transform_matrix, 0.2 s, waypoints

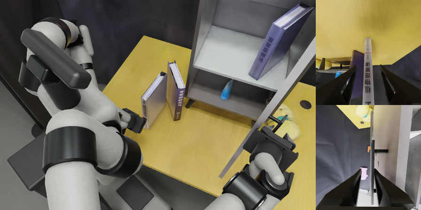R 308 -396 523, 94 6 -35, -7 100 0, 32. L 223 55 159, 56 12 -82, -22 98 0, 59. Camera -106 -365 1064, 41 38 -83, 69 -73 1
right matrix: -0.348 -0.066 0.935 0.308 -0.023 0.998 0.062 -0.396 -0.937 0.000 -0.349 0.523; gripper: 0.032
left matrix: -0.799 -0.216 0.562 0.223 -0.177 0.976 0.124 0.055 -0.575 0.000 -0.818 0.159; gripper: 0.059

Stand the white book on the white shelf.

right matrix: -0.345 -0.068 0.936 0.308 -0.024 0.998 0.063 -0.396 -0.938 -0.001 -0.346 0.523
left matrix: -0.795 -0.215 0.567 0.225 -0.175 0.977 0.124 0.055 -0.580 0.000 -0.814 0.159; gripper: 0.060
